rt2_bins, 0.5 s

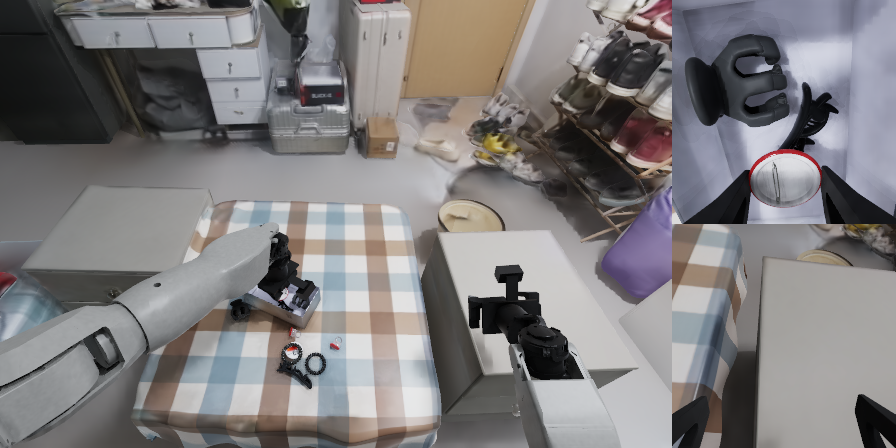R 539 -293 188, 81 -8 -58, 1 -99 15, 90. L 632 201 48, 1 1 -100, -86 50 0, 42. Base. Camera 157 57 830, 68 0 -73, 1 -100 2

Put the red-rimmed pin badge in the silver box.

0 128 128 128 128 128 128 2 127 127 127 128 128 127 91 128 128 128
